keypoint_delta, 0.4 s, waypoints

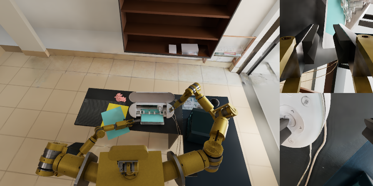R 333 1253 663, -9 99 13, 84 1 54, 91. L -14 1287 550, 88 33 34, 31 -94 12, 20. Camera 1335, 0 83 56, 100 0 0

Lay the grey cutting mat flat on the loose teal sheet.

R494490487501501515505501490 L517500502501495502498504501
